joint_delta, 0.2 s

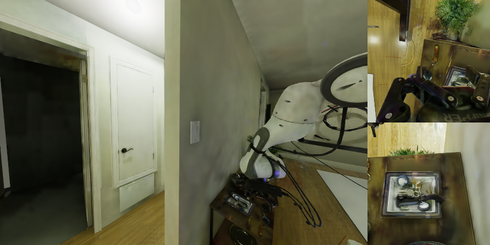R joints 15 32 -35 -135 39 153 27, 425 -214 143, -7 -1 -100, 98 16 -7, 88. Camera 364 477 643, 69 -72 -6, -73 -69 1

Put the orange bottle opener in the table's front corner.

R525483478481478483528500
